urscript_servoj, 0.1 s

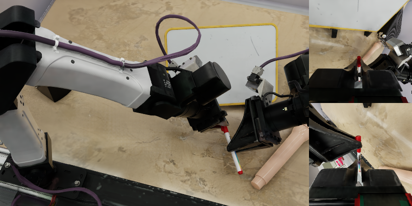R joints 21 82 44 -41 -47 7, 154 -111 98, -16 72 -68, 26 -63 -73, 9. L joints -62 95 55 -10 -13 -88, 207 -72 97, 49 -45 -74, 33 -69 64, 10. Camera -137 4 696, 50 12 -86, 25 -97 1
servoj([0.3683, 1.4340, 0.7655, -0.7091, -0.8215, 0.1157]) # right
rq_move(229) # right
servoj([-1.0836, 1.6537, 0.9634, -0.1676, -0.2339, -1.5308]) # left
rq_move(226) # left

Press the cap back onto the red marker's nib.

servoj([0.3674, 1.4237, 0.7620, -0.7256, -0.8358, 0.1063]) # right
rq_move(255) # right
servoj([-1.0879, 1.6423, 0.9586, -0.1635, -0.2448, -1.5419]) # left
rq_move(255) # left
